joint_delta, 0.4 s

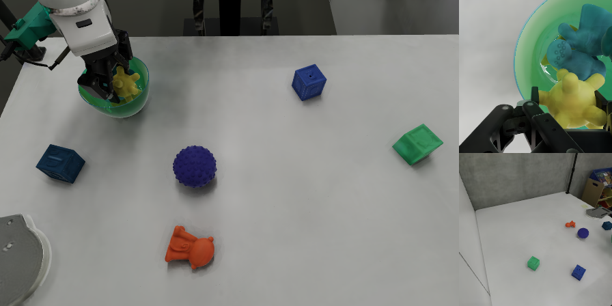R joints -35 38 7 -119 -12 157 -88, 507 -257 91, 0 0 -100, -95 32 0, 54. Camera 915 -34 567, -47 0 -88, 2 100 -1

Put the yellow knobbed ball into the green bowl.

R498498501496501500499466
